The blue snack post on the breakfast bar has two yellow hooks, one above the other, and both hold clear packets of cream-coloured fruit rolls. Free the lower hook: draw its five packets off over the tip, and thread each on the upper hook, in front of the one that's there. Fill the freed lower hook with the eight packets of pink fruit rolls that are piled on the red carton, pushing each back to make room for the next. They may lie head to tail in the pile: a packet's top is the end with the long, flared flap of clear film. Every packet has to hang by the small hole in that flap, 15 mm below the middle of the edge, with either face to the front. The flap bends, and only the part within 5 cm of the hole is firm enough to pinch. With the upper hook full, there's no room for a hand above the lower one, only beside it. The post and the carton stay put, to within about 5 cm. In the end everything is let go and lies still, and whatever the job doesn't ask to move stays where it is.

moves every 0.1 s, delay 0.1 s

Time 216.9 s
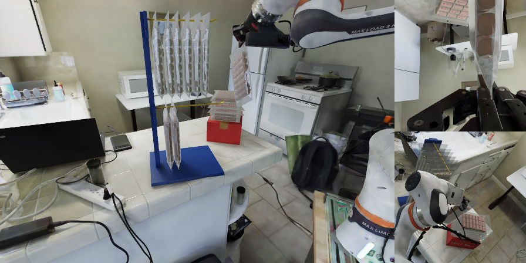C525 R540506449484548586401494484005e660494349

R509530468510498500495
R509535467511498500495
R508529471509498501495
R506531472510497502495e518511477
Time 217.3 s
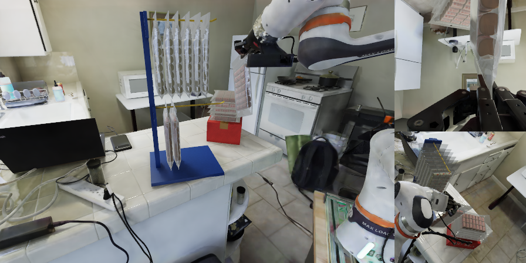C525 R541516441485540590401499485005e664496345

R505532474512497503495e516511477
R503536473513496503495
R501531476510495503495
R499533477510494503495
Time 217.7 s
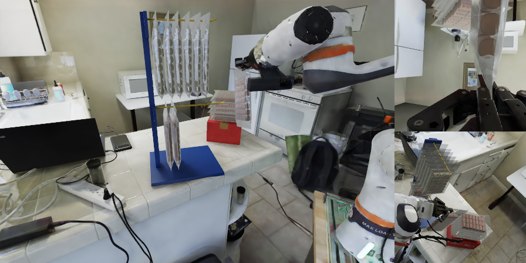C525 R542525436487531594401501485005e664497341

R497534478512494504495
R495538477513494505495
R495533480511494505495
R491534481510494504495
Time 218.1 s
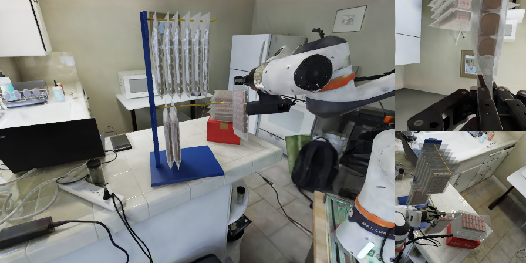C525 R540537430483518597402502483005e663497338

R488531483510495504495
R486530484511495504495
R485529486510496504495
R488522489507497504495
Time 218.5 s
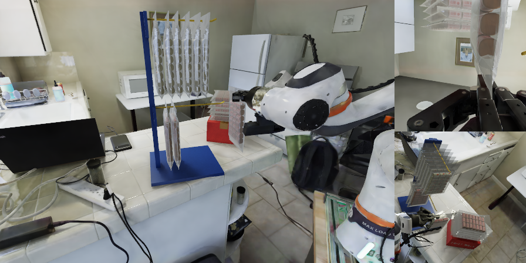C525 R538545427480509598402502480005e659496337

R487515491505497503495
R486508492504497503495
R486504493503497503495
R486502493503498503495
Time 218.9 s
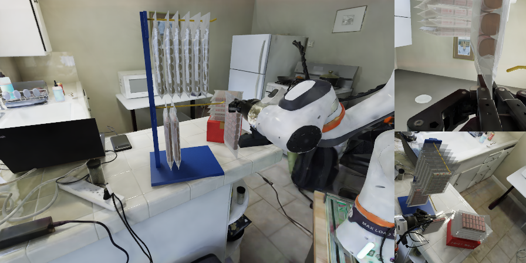C525 R534551425479503598402502479005e652494339

R486501494502498502495
R486501494502498502495
R486501494502498502495
R486501494502498502495
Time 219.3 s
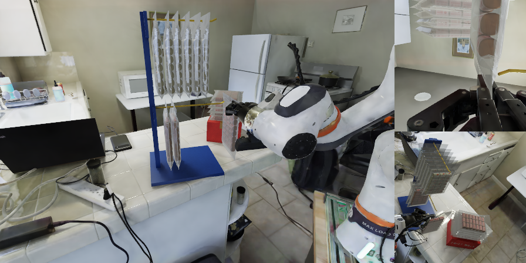C525 R532553424479502598402502479005e649493340

R488500495502498502495
R491498496501498502495
R493497497501498502495
R495496497501498502495
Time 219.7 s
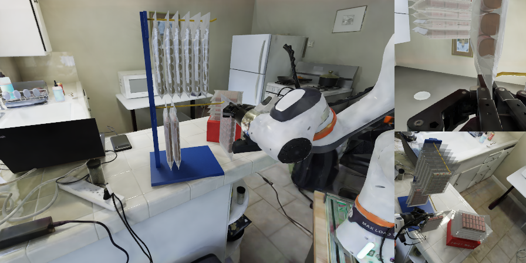C525 R530554423479501598402501478005e646492341

R496495497501498502495
R496495496501498502495
R497496497
R498497497
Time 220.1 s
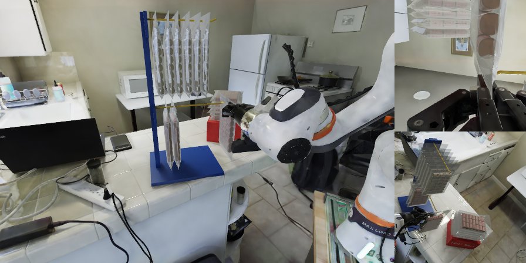C525 R529553423478500597403501478005e645492341

R499498498
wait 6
R499500499
R498500498
R495500498
R492501497
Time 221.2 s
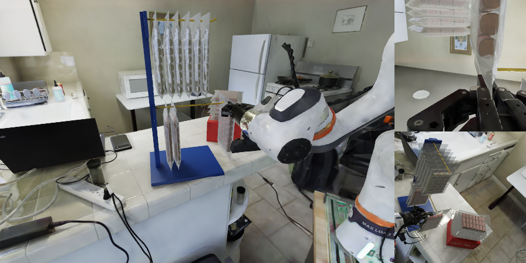C525 R529553422477500597403500477005e645492341

R490502497
R489503498
R487505498
R486507499
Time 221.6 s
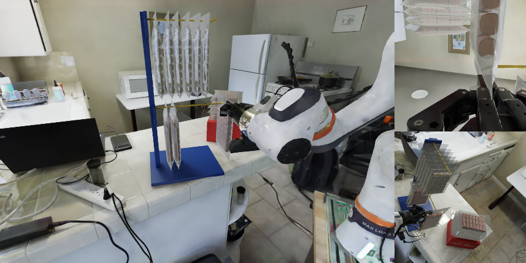C525 R527552421476500597403499476005e645492342

R489507500
R488508500
R489508500
R488507500
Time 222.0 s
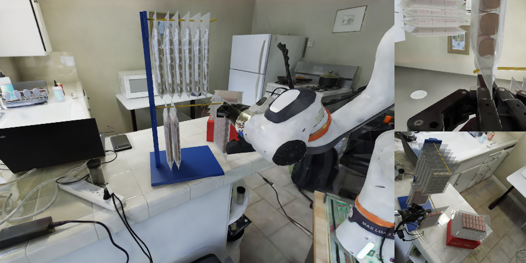C525 R524553420476500597403500476005e642492343

R489507500
R489506500
R489506500
R491505501
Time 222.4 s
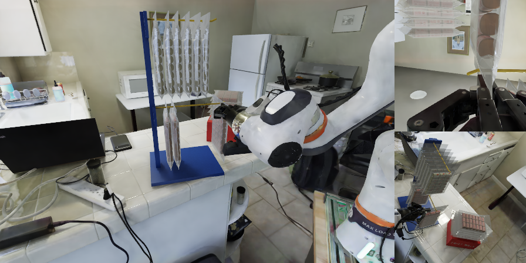C525 R522554420476500597403500476005e639491344

R493505501
R496504502
R497504502
R498503502
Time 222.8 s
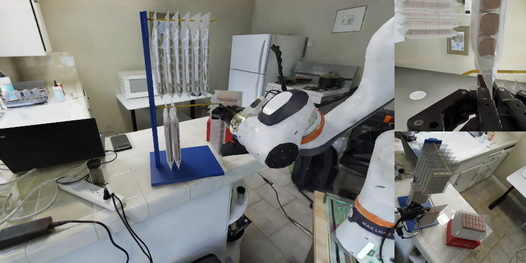C525 R520554420476500597403500476005e637491345

R498503502
R498503502
R498503502
R499502502
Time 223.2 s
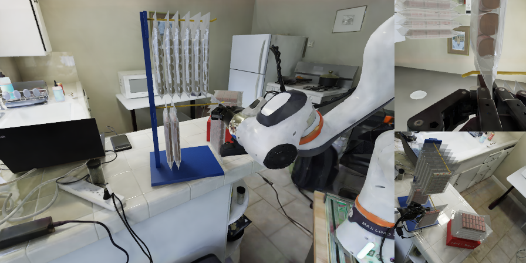C525 R520555420477500597403500477005e636491346

hold
hold
hold
hold
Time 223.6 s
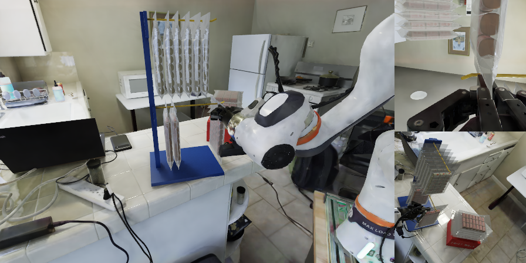C525 R520555420477500597403500477005e635491346

hold
R498499499
R495499498
R486499496
R477500494
R465502492
R456504491
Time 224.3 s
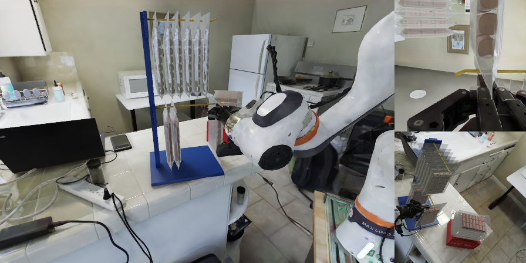C525 R516554419476499597403499476005e633491348

R463506494
R460507493
R457506492
R465504493
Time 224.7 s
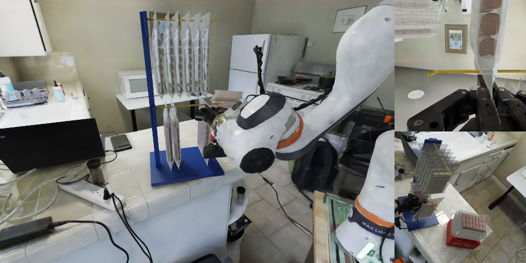C525 R506554416476499597403498476005e623492353

R461504492500500497495
R458504490500500496495
R466504491500500496495
R468505490500501496495
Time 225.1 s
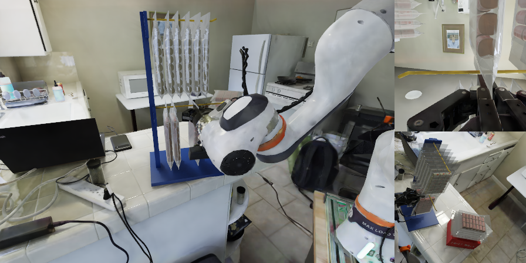C525 R494554415476499597403497476005e613494359

R469505490500501496495
R474504490500501496495
R478504491500500496495
R486503493500500495495
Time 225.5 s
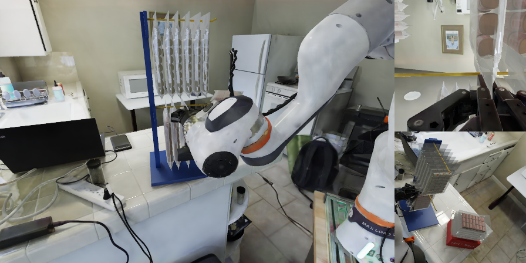C525 R487555413476500597403496476005e607496362

R491502494501500495495
R495501494501500496495
R497501495501500496495
R498501495501500496514
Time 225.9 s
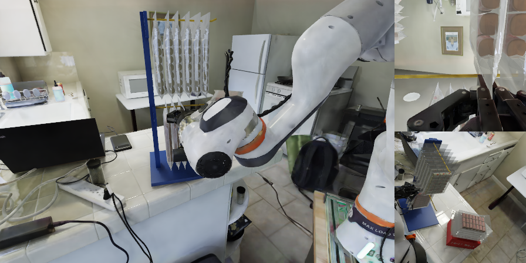C525 R485555413477500597403496477005e605497363

R498501495501500496511
R498501495501500496510
R499505497500500497500
R500508499
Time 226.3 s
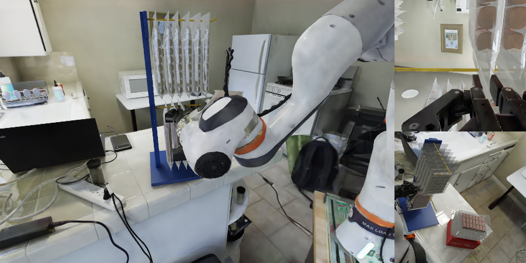C525 R485553412476499597403499476016e604497363

R501508501
R501507502
R501504501
hold
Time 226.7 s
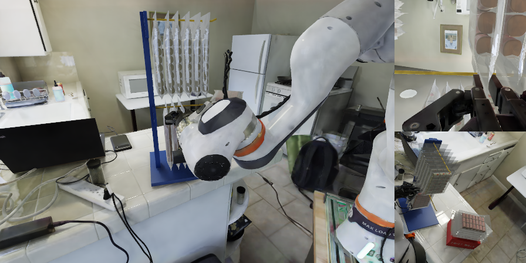C525 R485555412477499597403501477016e604498363

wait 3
R503499493
R504499487
R508500473
R511499463
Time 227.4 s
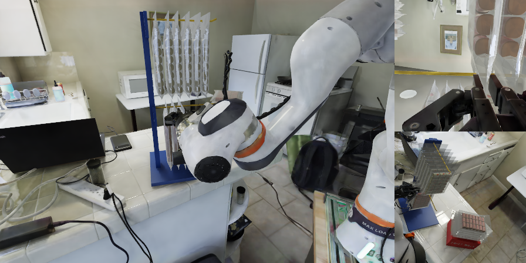C525 R485555409477500597403501477016e604498362

R511499465
R517499470
R520499478
R523499484
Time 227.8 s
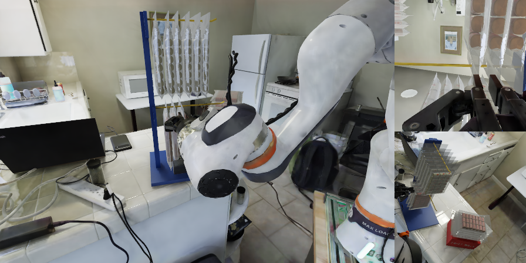C525 R486556399477500597403500477016e604498360

R524498487
R524497493
R524497497
R523496501
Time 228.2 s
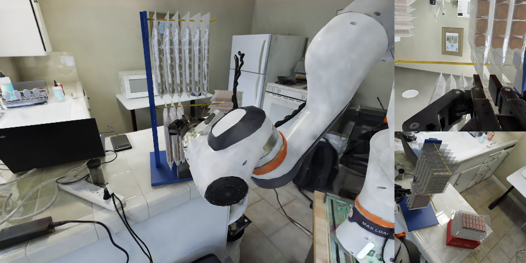C525 R490556395477501597403501477016e606497358

R522497503
R521498503
R520499504
R518499504
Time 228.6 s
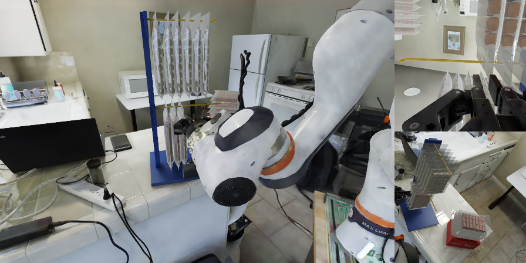C525 R494555396478500598402502478016e608496357

R515499504
R511500503499498502500
R509501503499498502500
R507502503499498502500
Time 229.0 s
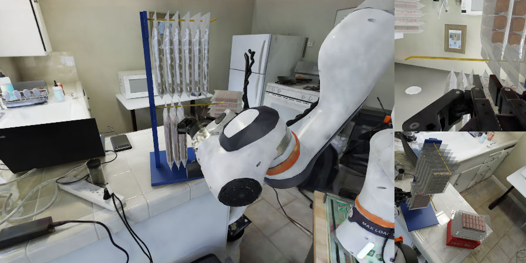C525 R496555396478499598402502478016e610495356

R507502503499498502500
R506501503
R505500503
R503499502
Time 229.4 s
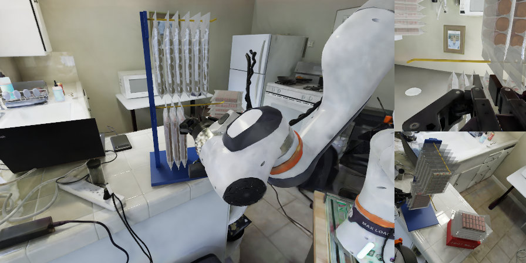C525 R497555396477500597403500477016e612494355

hold
hold
R498501498
R498501499
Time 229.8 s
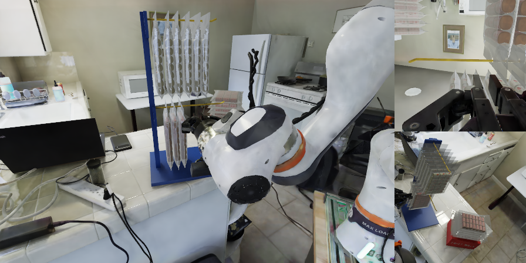C525 R498555397476499597403500476016e614494355

R498501500
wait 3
R498501499
R498501499
R513503501497500499500
R528504503494501499500
R528502503494501499500
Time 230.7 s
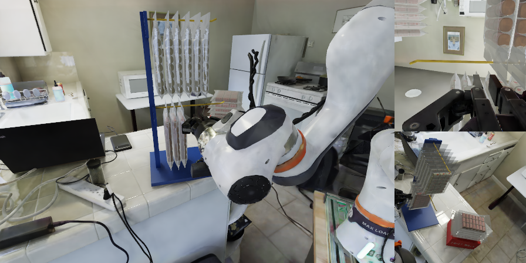C525 R499556397477502597403500477016e615494354

R538497506494501499500
R545496509492501498500
R553497512490501498500
R545494511493501497500
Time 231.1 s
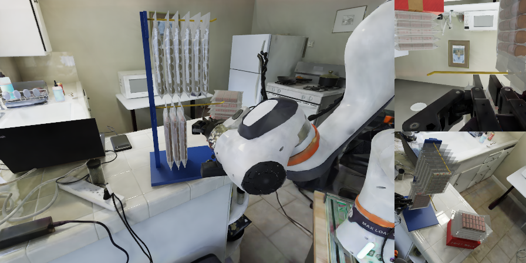C525 R507559398480512597402498480016e623492351

R546491514492501498500
R547492517490501497500
R550493520487502497500
R541492516491501497500
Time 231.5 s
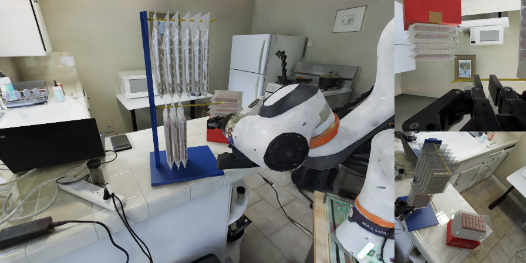C525 R519559402483523596401496483016e637491345

R539488518490500498500
R538487520488500499500
R540486525485501499500
R532488519488500499500
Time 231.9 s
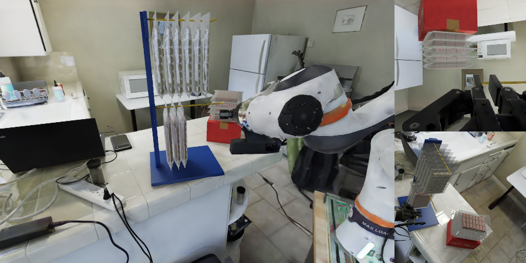C525 R531557410487536592401494488016e651493342

R530480527486500500500
R529475536482500501500
R525467549479500502500
R520461557478499503500
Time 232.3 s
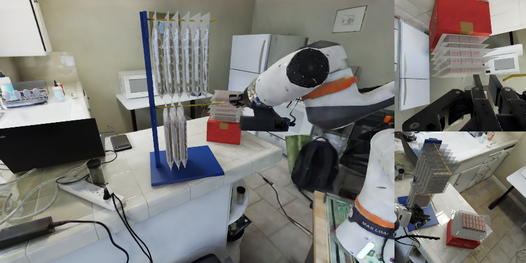C525 R538551418489548587401491492016e660495341

R510463553481498504500
R501468547483498504500
R495475541485498503500
R492485529489498501500
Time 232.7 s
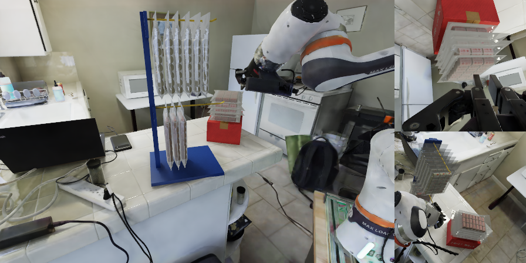C525 R544538436485564575402481497016e665496345

R488488531489498501500
R485490534488498502500
R483488541487498503500
R485491534490498501500
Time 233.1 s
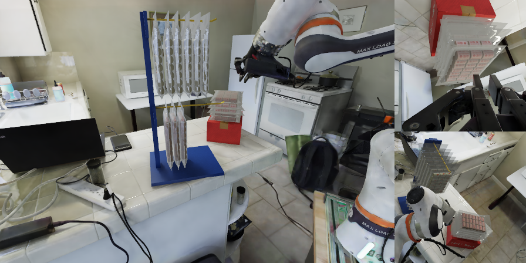C525 R543534444482570569403477499016e662495348

R482492536489497502500
R479494537488497502500
R478493543487497503500e463491527
R481495537490497502500
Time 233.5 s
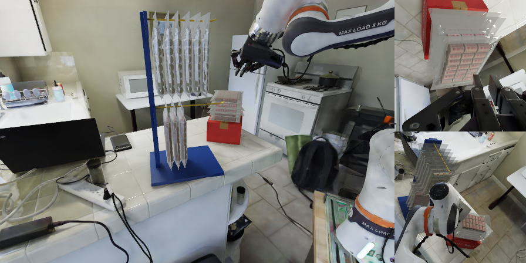C525 R540531454478576561404471502016e657493354

R481496539491498502500
R481498542490498503500
R480498547489498504500
R483498540492497502500
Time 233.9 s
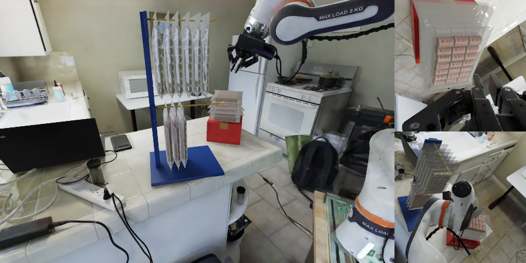C525 R537529465473581552406465505016e649491359

R484498541492497502500
R484498541492496503500
R486497546491496504500
R489498538494497502500
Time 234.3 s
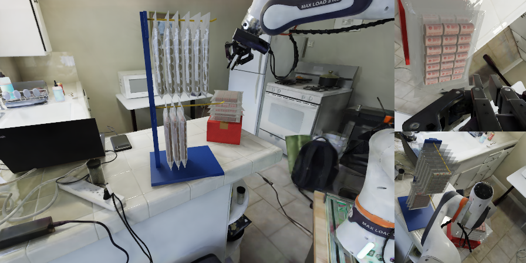C525 R535527479465583543410458508016e641491366

R494497539495497503505
R497497537494496504505
R502495541494495506500
R503497533495495503500
